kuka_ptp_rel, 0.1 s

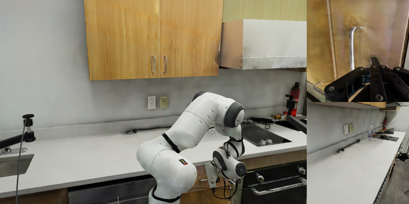R joints -64 49 15 -110 102 141 -67, 509 -413 112, 84 9 -54, 54 6 84, 0. Camera -676 157 890, 96 -17 -24, -17 -98 0

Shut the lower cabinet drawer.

PTP_REL {A1 0.52, A2 0.40, A3 0.13, A4 0.81, A5 -0.01, A6 0.34, A7 0.50}
GRIP(0.2)
